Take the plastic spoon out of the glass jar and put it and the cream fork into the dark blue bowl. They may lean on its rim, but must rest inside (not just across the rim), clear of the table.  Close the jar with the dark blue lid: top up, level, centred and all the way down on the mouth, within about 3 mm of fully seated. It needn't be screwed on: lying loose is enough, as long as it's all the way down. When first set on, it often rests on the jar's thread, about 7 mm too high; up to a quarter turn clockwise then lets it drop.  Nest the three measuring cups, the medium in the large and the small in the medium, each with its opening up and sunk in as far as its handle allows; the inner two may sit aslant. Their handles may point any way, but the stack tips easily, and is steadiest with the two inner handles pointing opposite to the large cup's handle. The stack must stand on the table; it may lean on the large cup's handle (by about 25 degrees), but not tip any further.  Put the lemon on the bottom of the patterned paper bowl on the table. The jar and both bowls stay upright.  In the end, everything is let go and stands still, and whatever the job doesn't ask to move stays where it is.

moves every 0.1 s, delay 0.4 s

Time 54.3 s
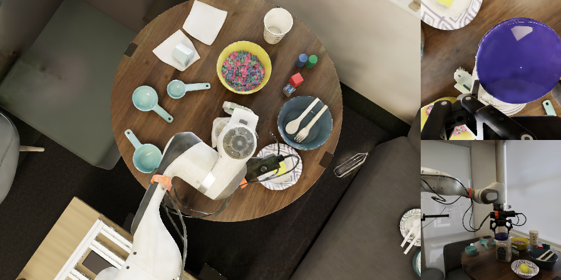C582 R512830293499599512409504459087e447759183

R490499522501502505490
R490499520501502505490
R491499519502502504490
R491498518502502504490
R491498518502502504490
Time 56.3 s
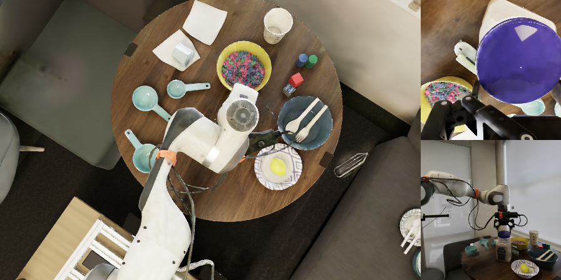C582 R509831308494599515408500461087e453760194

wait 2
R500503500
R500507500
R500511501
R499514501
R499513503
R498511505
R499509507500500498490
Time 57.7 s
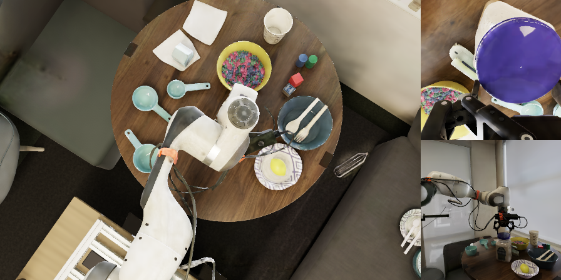C582 R508834307492599512408497461087e454761195

R501511503495500496490
R501511501496500497490
R501508502497500497490
R501508502498500497490
R501508502498500497490
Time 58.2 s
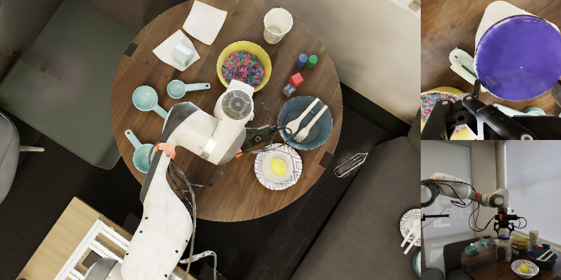C582 R508838308496600506408498461086e455761198

R501508502498500497490
R501508502498500497490
R501508502498500497490
R501508502
R501507502
R502504502
R502501502
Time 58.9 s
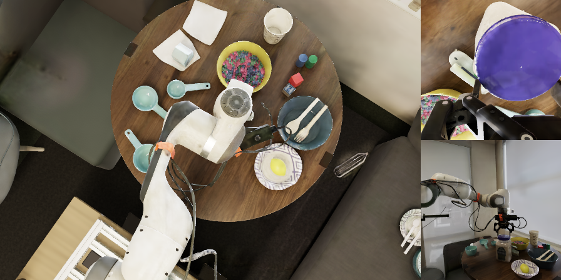C582 R508838308497600505408499461085e455762199

R502501502
R502501502
R502501502
R502501502
R502501502
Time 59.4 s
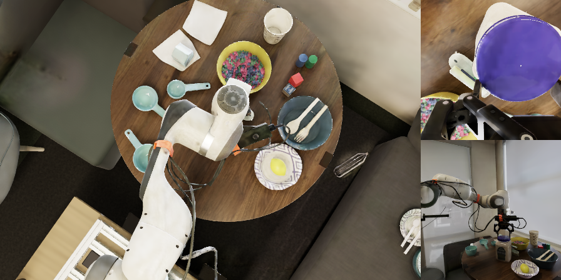C582 R508840308498600503408499461085e455762199

R502501502
R502501502
R502501502
R501501502
R501501502501500500514
R501501501
R501501501
hold
R500496496
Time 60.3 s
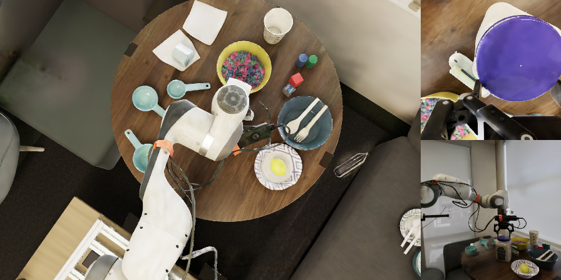C582 R508840308498600503408499461085e455762199

R499493495
R499493495
R499493495
R499493495
R499495495
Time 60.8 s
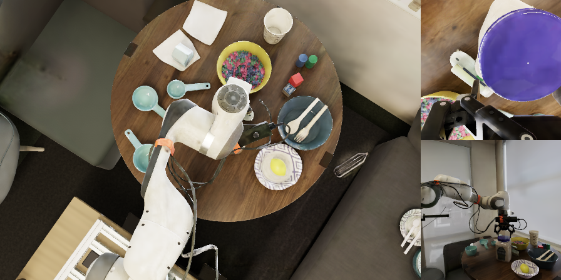C582 R509842310498600504408500461088e456762200

R499497496
R499499497
R499501498
R499502500
R499502500
R499502501
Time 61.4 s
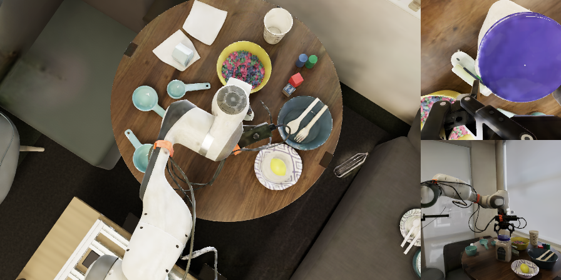C582 R509840309499600504408500461088e455762199

R499502501
R499502501
R499502501
R499502501
R500502501
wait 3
R498488508
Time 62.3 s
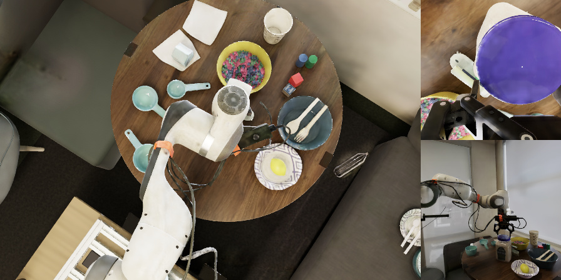C582 R509840308498600504408500461088e455762199

R495475514
R482475520502496501500
R469480525503493501500
R470489521502493501500
R466502518502491501500
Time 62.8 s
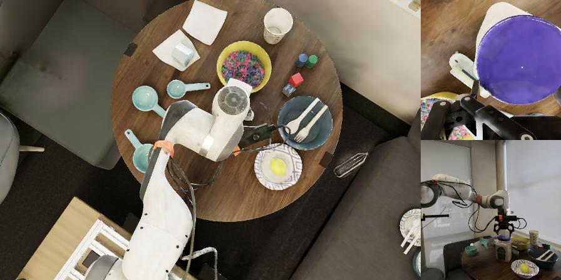C582 R509839308498600504408500461088e455762199

R464509515502489502500
R466513514503489502500
R464519512504489501500
R462522510505488501500
R464522507505489501500
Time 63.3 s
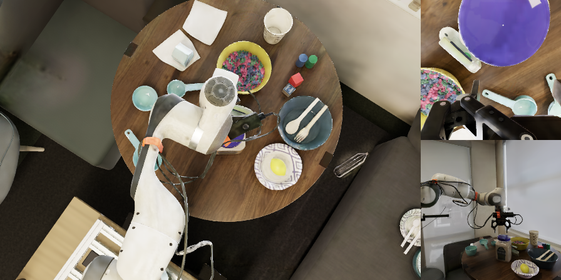C582 R499835315496600506411499454088e454762200

R462522504505489501460
R461522502505488501460
R463519500505489501461
R462519500506489501472
R463519500506489501482
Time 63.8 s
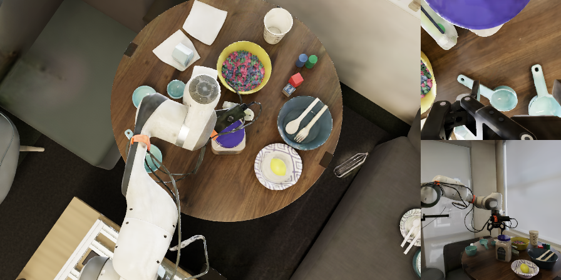C582 R485842319491599508418497442087e452762201

R465518500506489501493
R474512499504492500500
R479510499504493500500
R482508500504494499500
R484508501504495500500
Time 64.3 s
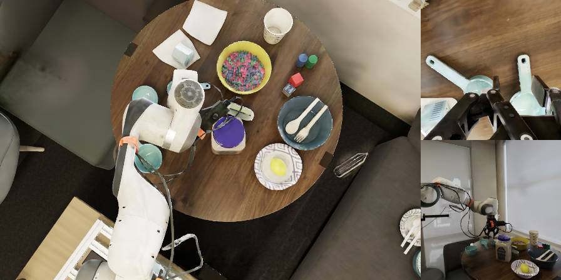C582 R470852321485598511428497430045e450761200

R485508500503495500500
R486506500503496500500
R488505501503496499500
R489505502503497499500
R489505502503497499500
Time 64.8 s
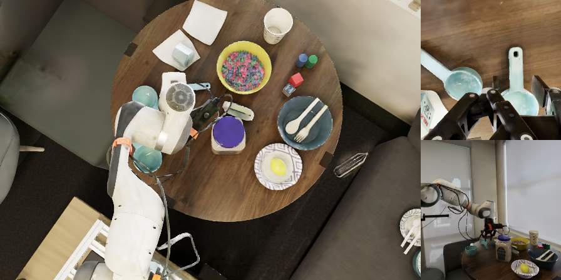C582 R464856321483598512433497426045e449761200

R489505503503497500500
R491504502503497500500
R493503502503498499500
R496501502
R496500502
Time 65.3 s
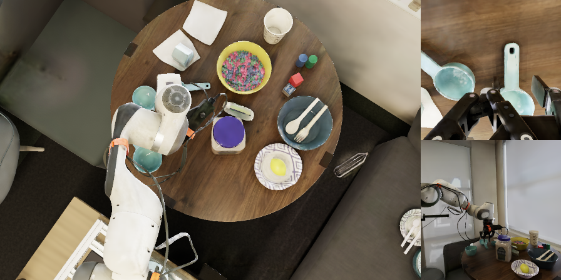C582 R461858321482598512436498424045e449761200

R497500502
R497499502
R497499501
R498499500
R499499498
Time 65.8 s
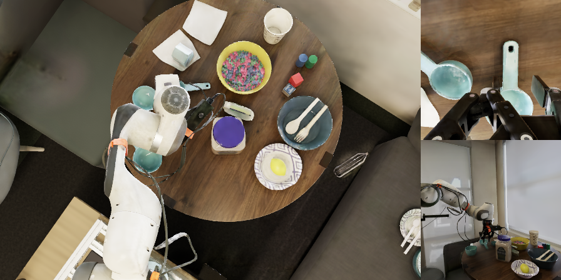C582 R460859321481597513437498423045e449761200

R500499498
R501499498
hold
hold
hold
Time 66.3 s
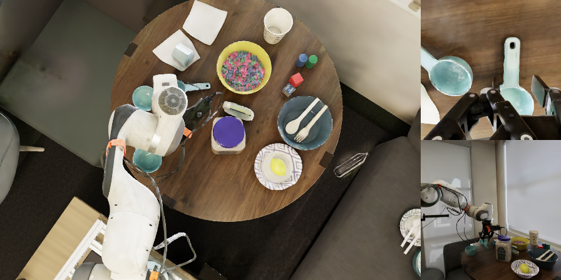C582 R459859322482597514437500422045e448761200

hold
hold
hold
hold
hold
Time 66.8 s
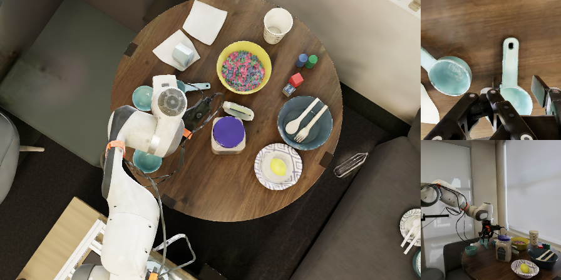C582 R459859322482597515437500422045e448761199

hold
hold
hold
hold
R499510502
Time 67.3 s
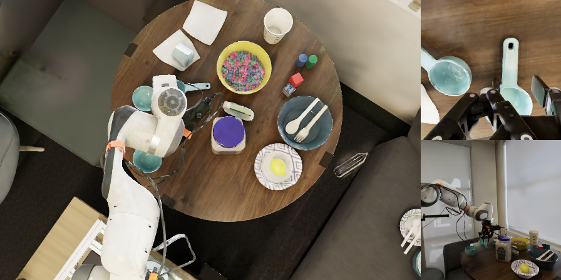C582 R459859322482597515437500422045e448761199

R498518503
R497520503
R496522505
R495521506
R494518506
R493516506
R494514505
R494513505
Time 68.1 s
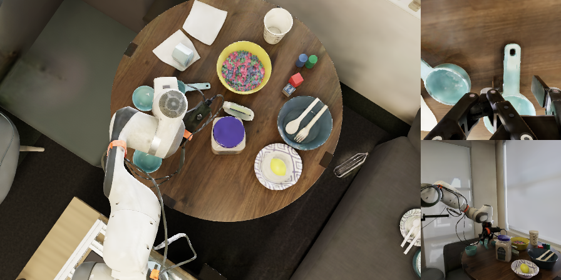C582 R459864322483597515437500423045e448762201

R494512505
R494512505
R495510505
R495507504
R496505504
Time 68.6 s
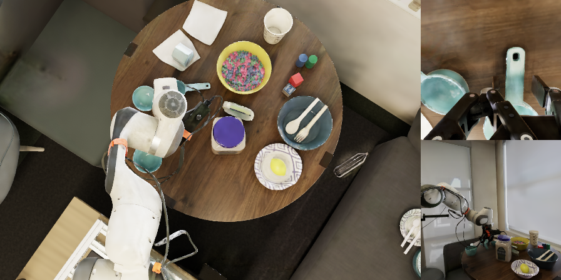C582 R458869322482597515437500423045e449762203

R496503503
R496503503
R496503503
R496503503
R498502502499500500460
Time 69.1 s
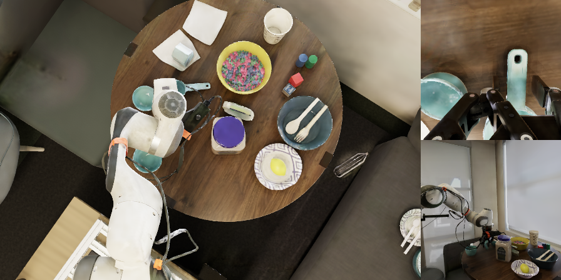C582 R458871323482597515437500423045e450763204

R499501502499500500460
R501500502500500500460
R501499502500500500469
R501498502500500500477
R501498502500500500477
R501498502500500500477
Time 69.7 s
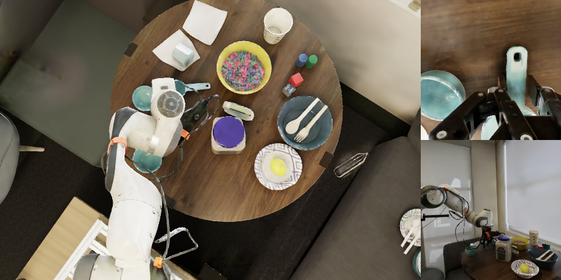C582 R457872323482597514437500422027e450763205

hold
hold
hold
hold
hold
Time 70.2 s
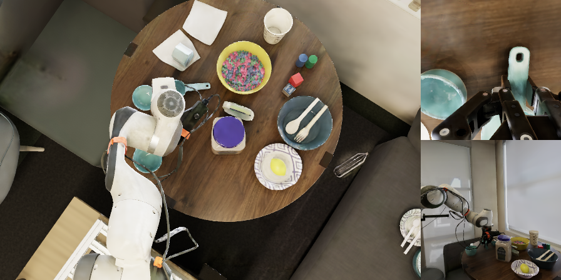C582 R457872324482597515437500422023e450763205

R501500498
R501500498
R501500498
R501500498
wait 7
R501487492498500498490
R502475485497500497490
R504463469495500493490
R507455455493500490490
R509453444492500488490
R510453438492500487490
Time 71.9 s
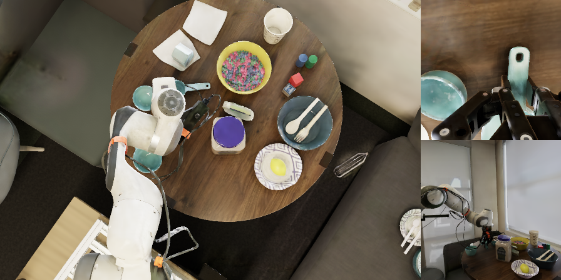C582 R457871323482598513438499421023e449763204

R511458434492501486490
R512462432492501486490
R508472435493501487490
R504482440494501489490
R500490447495500491490
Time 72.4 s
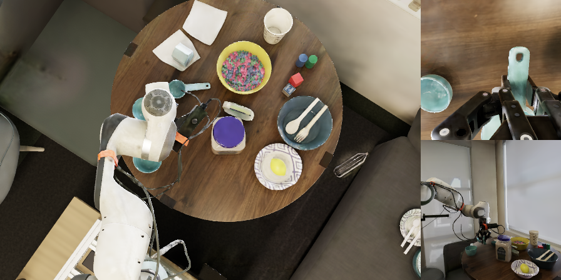C582 R461854306496600501441498419023e444760191

R498497461497501493490
R496503468498501494490
R494507473498501495490
R494509475498500495490
R493509478498500496490
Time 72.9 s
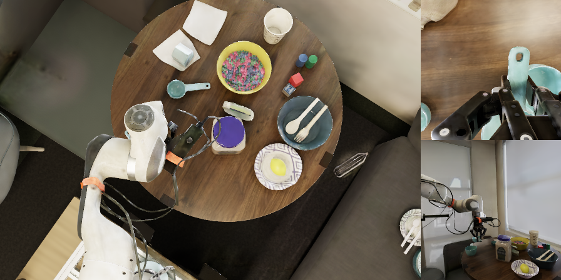C582 R464846288508599492441498419023e438759177

R494507481499501496490
R494506483500501497490
R494505484500501497490
R494505485500501497490
R494505485500501497490
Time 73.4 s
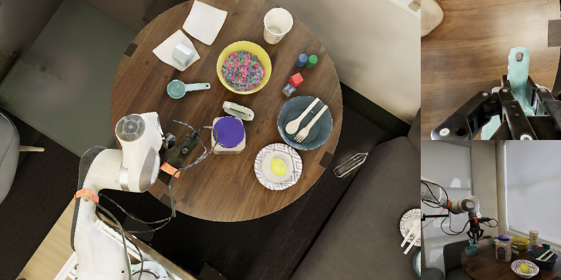C582 R464847280514598488442498419023e435759171

R494505488
R494504491
R494503493
R495503495
R495503496
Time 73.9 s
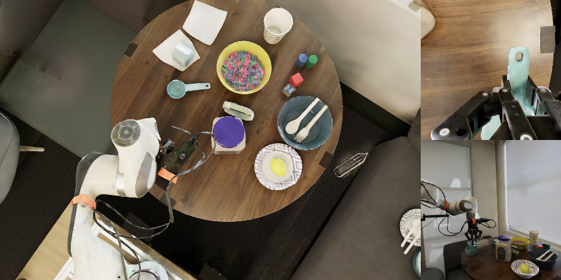C582 R464848276516598487442498419023e434760168

R496502497
R497501499
hold
hold
R501501502
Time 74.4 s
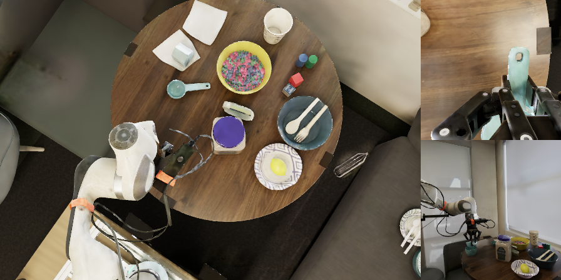C582 R463849274517598486442499419023e433760167

R501501503
R501501503
R501501502
hold
hold
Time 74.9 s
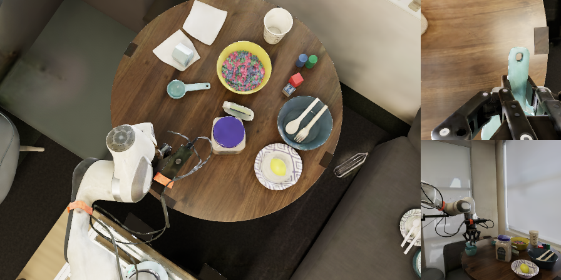C582 R462848273518598487441500419023e433760165

hold
R501510501
R501517500
R500522500
R500522500
R500519501
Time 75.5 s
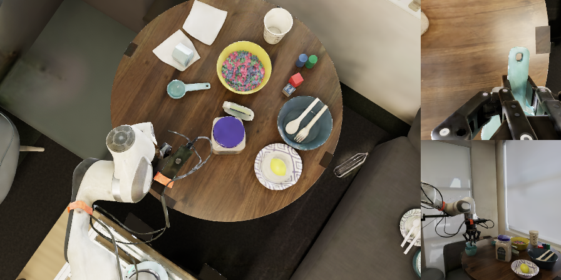C582 R462849274518598487441500419023e433760166

R500516501
R500510501
R499509501
R499509502
R499510502
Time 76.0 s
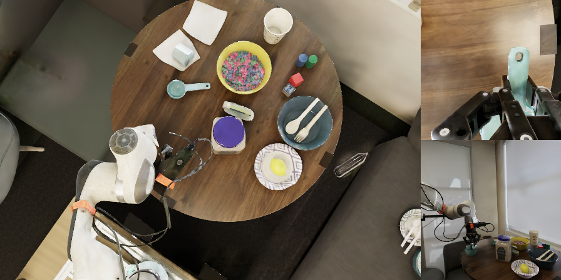C582 R462855273517598488441500419023e433760166

R499511502
R499509502
R499506502
R499503502
R499502502
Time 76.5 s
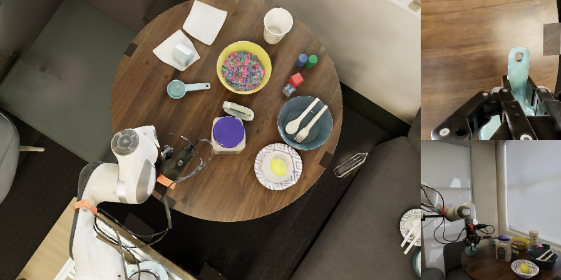C582 R463859273517598488441500419023e433760167

R499501501499500501515
R499501501499500501515
R499501501499500501515
R499500502500500501508
hold
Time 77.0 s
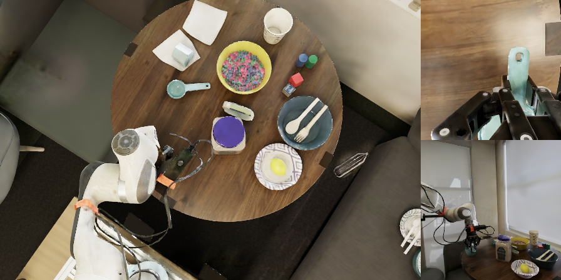C582 R463860273517598488441500419023e434760168

R499499502
R499498501
R499499501
hold
hold
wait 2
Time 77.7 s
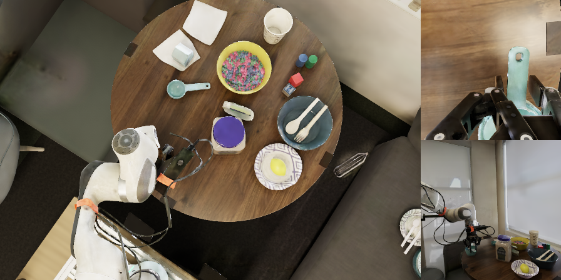C582 R462860274517598487441500419038e434760169

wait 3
R497485503
R495470508500499501500
R499467520502494504500
R504470531503490507500
R508478537503486509500
R513490541502485510500
R516498545502484511500
R517503548503483511500
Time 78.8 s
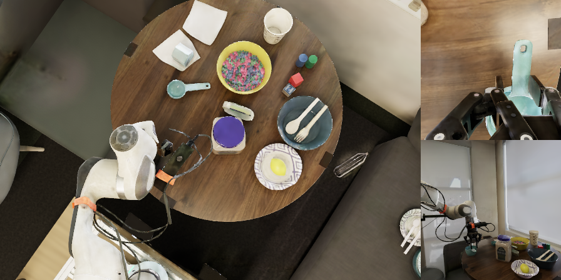C582 R462854278516598491443502418038e434759170

R518506550503483511508
R519506550503482511508
R518505550503482511505
R518505551504482511500
R519505552504483511500
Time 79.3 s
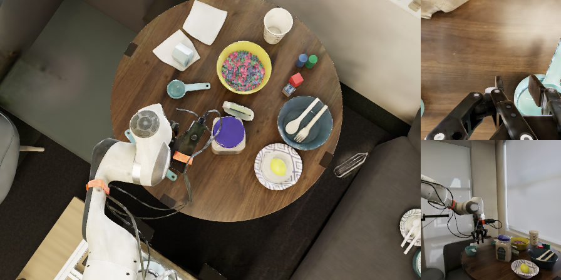C582 R468850292506600497457500410039e440759179

R520505552503483511500
R521505552503483511500
R521505551502482511500
R520504549501482512500
R520504549500482512500
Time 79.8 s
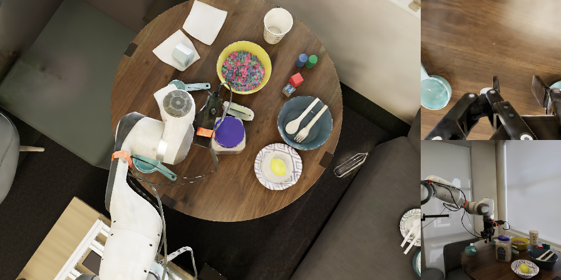C582 R475852308493600501475499403046e448760194

R519504549500482512500
R518503547500483511500
R514501538500486509500
R511501533500488508500
R508500528500489508500
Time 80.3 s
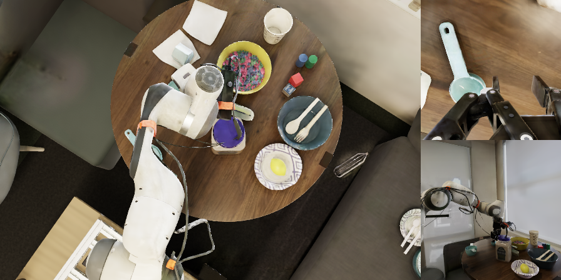C582 R482856325481598501493500400046e457767212

R506498525500490507500
R505498522500491507500
R504497519501492506500
R503496516501493506500
R503496514501494505500
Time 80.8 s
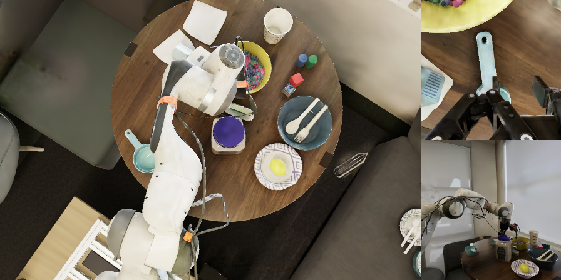C582 R487859337472596497506499400046e465778227

R502495512501494505500
R502495512501494504500
R501494511501494504500
R501494508501495504500
R500493505501496503500
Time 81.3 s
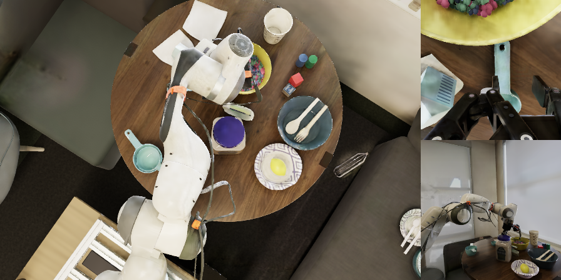C582 R489861342468595494513498401046e469786234

R500492503501497503500
R499492501501497502500
R499491500501497502500
R499492500501498502500
R499495500
